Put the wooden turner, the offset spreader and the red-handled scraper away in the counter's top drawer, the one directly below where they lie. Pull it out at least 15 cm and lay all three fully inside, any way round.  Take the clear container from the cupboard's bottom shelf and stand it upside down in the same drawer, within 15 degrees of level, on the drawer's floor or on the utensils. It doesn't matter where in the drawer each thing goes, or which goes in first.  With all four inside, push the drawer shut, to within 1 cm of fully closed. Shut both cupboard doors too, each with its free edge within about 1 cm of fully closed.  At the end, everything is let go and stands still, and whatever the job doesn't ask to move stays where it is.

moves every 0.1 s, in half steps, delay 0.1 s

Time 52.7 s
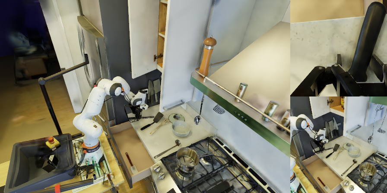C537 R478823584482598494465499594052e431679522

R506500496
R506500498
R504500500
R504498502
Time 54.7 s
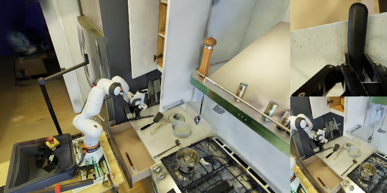C537 R477823584484599495475501597028e430678521

R488510496
R488510496
R488488498
R488466498
R482432495510504508490
R478398497518504511490
R472368499525502517490
R468352497531500519490
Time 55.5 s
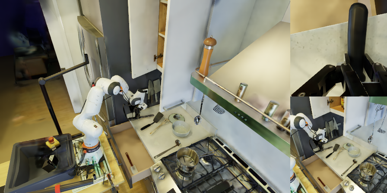C537 R477818584483599498477498597028e429674518

R470384495525498517490
R474422495518498511490
R476458497510498508490
R478480505506498506490
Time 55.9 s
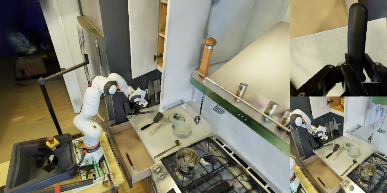C537 R475803583478597508478487597028e426666509

R482488509506498506490
R488488512506498506490
R494486510506498504490
R500486506
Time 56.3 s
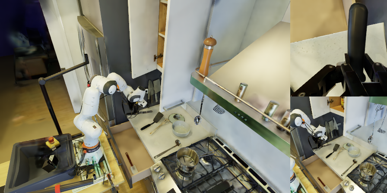C537 R473803583477597509477485596028e425665508

R502488502
R502492502
R500496502
hold
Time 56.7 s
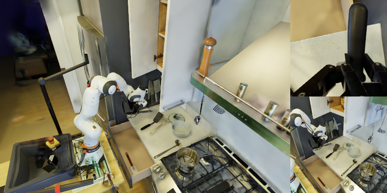C537 R473801583476596511477484596028e425665507

hold
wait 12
R499502472498516502490
R498502442498530506490
R498502436498530506490
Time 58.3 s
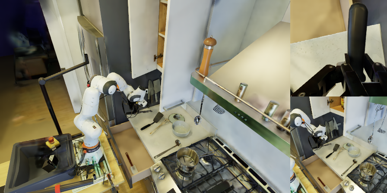C537 R472801583475596511480484597028e425664507

R497496418498536504490
R495488408498542502490
R490482422498536500490
R489480414498540502490
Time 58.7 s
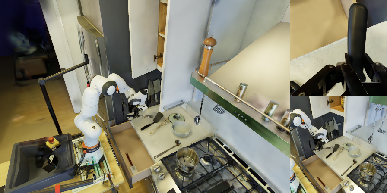C537 R473803573472595514496485599028e425663504

R487480410498544502490
R488482424498538500490
R489484414498540502490
R489484410498542502490
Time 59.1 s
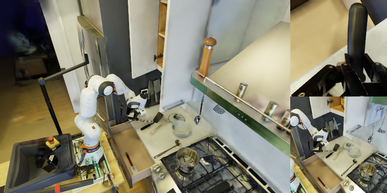C537 R472803562472594517515487598028e422659498

R490484424498536500490
R491484416498540500490
R489484410498544502490
R490484424498536502490
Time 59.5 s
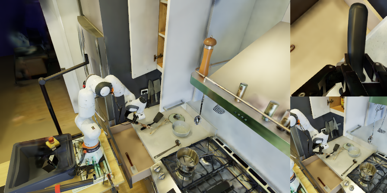C537 R472803551473594521532489594028e420657493

R491484416498540502490
R491484412498542502490
R490486426498538500490
R489486418498540502490
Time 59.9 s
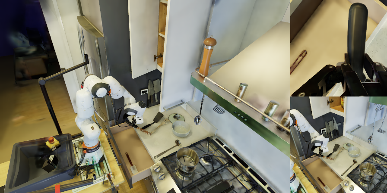C537 R471803540473593524549492587028e417654488

R489484412496544502490
R490484426498536500490
R491484420498540500490
R491484416498544502490
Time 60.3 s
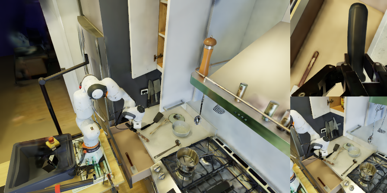C537 R470803528475593527564495577028e415653483

R490486428498538502490
R491490420498540502490
R491496416498542502490
R492496428498538500490
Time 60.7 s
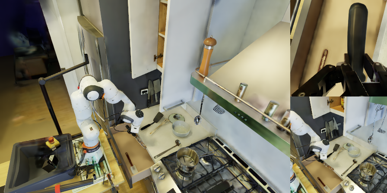C537 R470803517477593530577498564028e412651478

R492520436496534500490
R494542444496530498490
R494560450494528500490
R495582458494518498490
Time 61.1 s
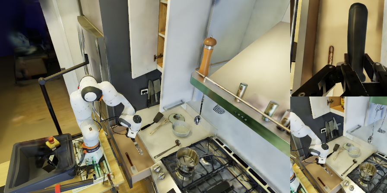C537 R469806509481592533587500550028e413651477

R499598466492508498490
R503608476490502498490
R507588484490498498490
R512590490490496498490
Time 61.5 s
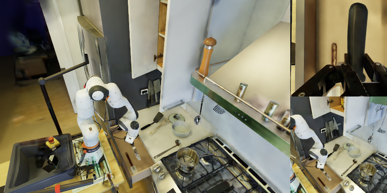C537 R467817505483593534590500543028e422655483

R514594492492496496490
R514602492492498494490
R512584490492498496490
R510590486490498496490
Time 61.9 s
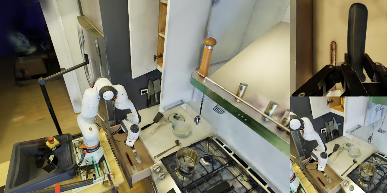C537 R467829506484593532590500543028e433662492

R512594486488498496490
R512602486488498494490
R510584486490496496490
R509588484486496494490
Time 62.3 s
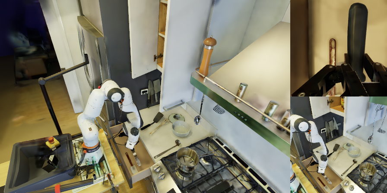C537 R467840506485594530590500543028e443672498

R511592482484498493490
R511594484482498491490
R507582484484498493490
R505576484484496493490
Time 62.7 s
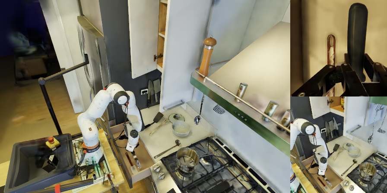C537 R468852506488596526590500543028e450682504

R505564484484496493490
R505554484486496494490
R504544486486496496490
R504532486488496496490
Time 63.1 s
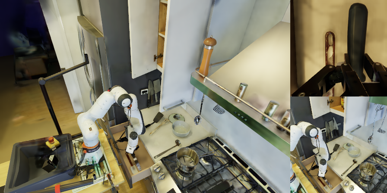C537 R468861505490597522590500543028e455691508

R505526484488496496490
R503522482490496496490
R503520482490496496490
R503522480490496498490
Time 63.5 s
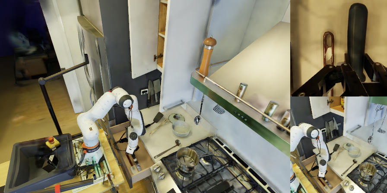C537 R468865506491597521590500543028e456695510

R503522480488496498490
R503516478488496498490
R503510480490496498490
R503506480492496498490
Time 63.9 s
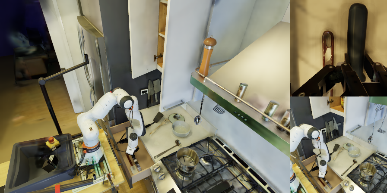C537 R468867506491598519590500543028e456697511

R503502480492496498514
R503502480492498498514
R503502482492498498514
R501502484494498498507
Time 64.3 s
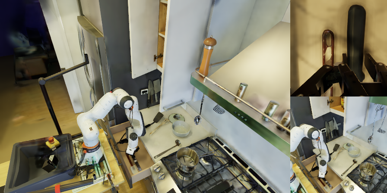C537 R468868505491598518590500544039e456698512

R500500488
R500500494
hold
hold
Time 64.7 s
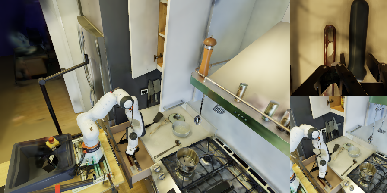C537 R468868503491598516590501544042e456698512

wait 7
R498452500508500504500
R498406502516500509500
R498358502524500511500
R496322508530502513500
R488348510526504511500
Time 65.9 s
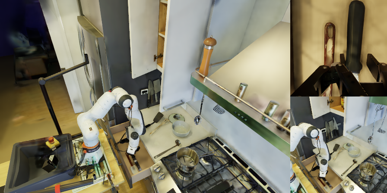C537 R470861503489598519589501546042e455691508

R480340509524504511500
R470338509520504511500
R466328509518502513500
R466364509514502510500
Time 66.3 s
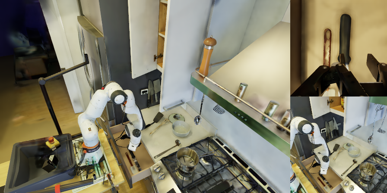C537 R472841503486595528589499546042e446673497

R466356509514502508500
R477358519512492508500
R491350528510480508500
R513372542508468504507
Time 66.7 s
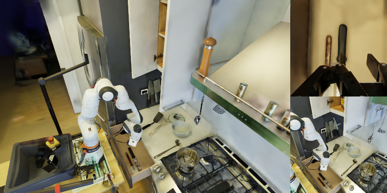C537 R473824504484593532588499548042e432661488

R526400551504460500507
R532440553500454500505
R540470553498450500500
R548490552494448500500
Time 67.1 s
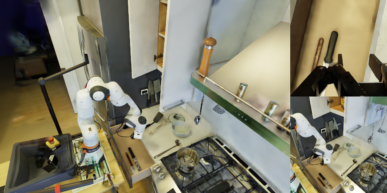C537 R480809511480593532576494565049e422655483

R554500550494446500500
R559506548494442500500
R561510546494442500500
R563510546492442500500
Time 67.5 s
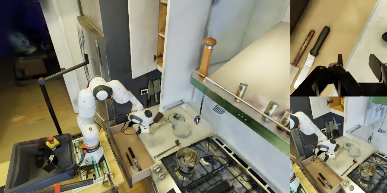C537 R489806520477594525557492582049e426657486

R563510546492442500500
R563508546492440500500
R565508546492440500500
R565508544492442500500
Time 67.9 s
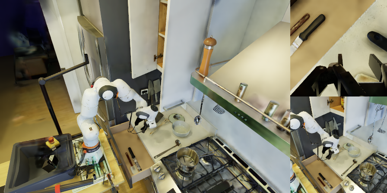C537 R499806528475595518532491594049e432662492

R567508542492442498500
R567508542492442498500
R567506540490442498500
R569506540490442498500
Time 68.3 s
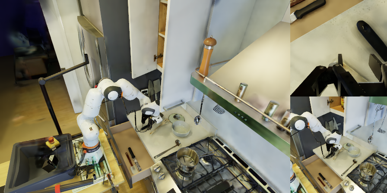C537 R509805536476596510505491599049e438667497

R571506540490442498500
R571508540490442498500
R571508540490442498500
R571512538488442496500
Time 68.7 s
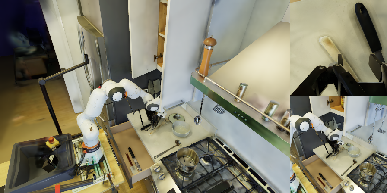C537 R519805545478598502476492597049e443673502

R571514538488442496500
R551514522490460498500
R545520517490462498500
R542524511490464498500
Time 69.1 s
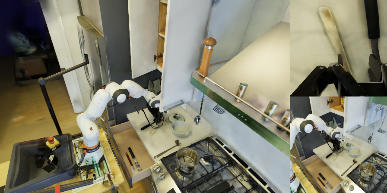C537 R527806552482598497453495588049e447680506

R538524509490464498500
R532526507490468500500
R526528501490474500500
R520526497490478500500
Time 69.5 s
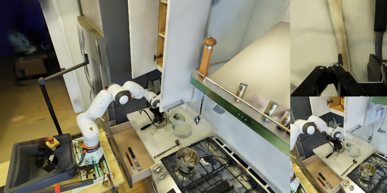C537 R532809555485599494440496580049e450685508

R516524493490480500500
R514522492490482500500
R514520492490484500500
R514518494490484498500
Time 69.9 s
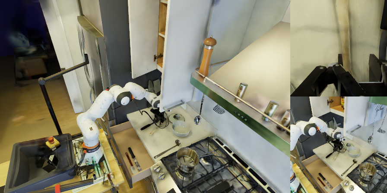C537 R535812556487599492433497574049e452688510

R512516492492486498500
R508512490492490500500
R506508490492494500500
R506506488492496500500
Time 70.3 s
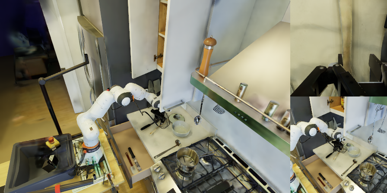C537 R535814557487599490429498571049e453690510

R504504486492496500500
R502504486492496500500
R500504488494498500500
R500502492
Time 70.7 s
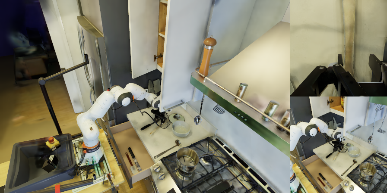C537 R536814557488599488428500569049e453691511

R500500494
hold
hold
hold
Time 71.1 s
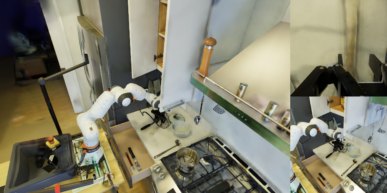C537 R536814556488598487427500569049e453691510

hold
hold
hold
hold
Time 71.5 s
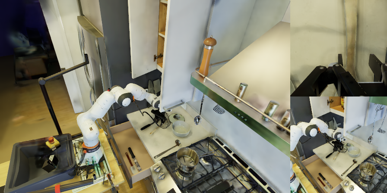C537 R536814556488598487428500569049e454691510

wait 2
R498516494
R496534488500496500500
R496544488
R498548490
R500540496
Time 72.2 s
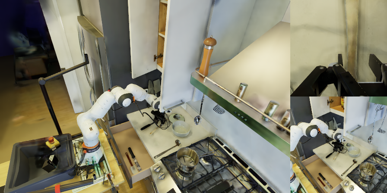C537 R536818554487598486428500569049e454693511

R502530500
R504522502
R506518502
R506516502
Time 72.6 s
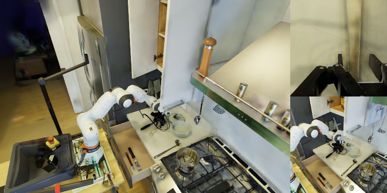C537 R535822554487598486428500569049e455695511

R506518502
R506514502502496498460
R508510502502496498460
R506510500502498498460
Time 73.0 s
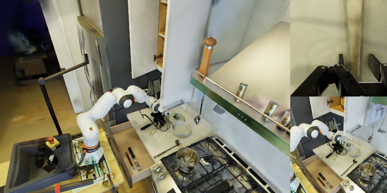C537 R535823554487598486428500569041e456696511

R506512498502498498464
R504514496502498498473
R504514496502498498481
R504514496502498498481
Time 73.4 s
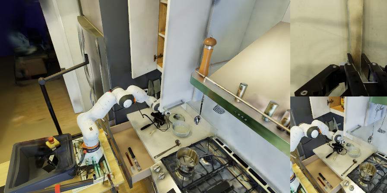C537 R535823555487598486428500569019e456696511

R504514496502498498481
R504514496
R502514496
R502514496
R500514498
R500502498498498502490
R500490496494498506490
R495478476494498506490
R489468456492498508490
R490434448496498504490
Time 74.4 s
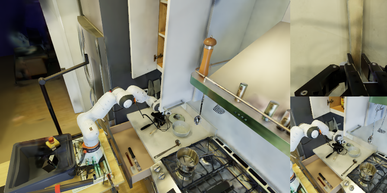C537 R536823553486598485428501569019e456695511

R486398446500498500490
R480366447504498498490
R470344451506496496490
R465374461506496498490
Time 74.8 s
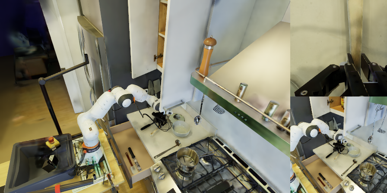C537 R538814548488598485428501569019e454690508

R461412471
R463450479
R466476485
R474484491
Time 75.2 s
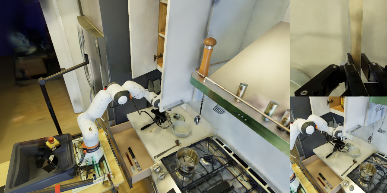C537 R536803544489599487427501569019e450681504

R482482495
R490480500
R494482502
R498490502
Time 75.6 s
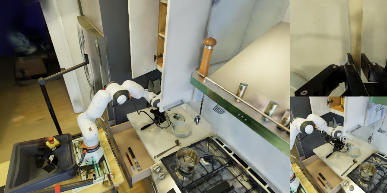C537 R533802543488598487427500568019e448679503

hold
hold
R502506500
R502506502
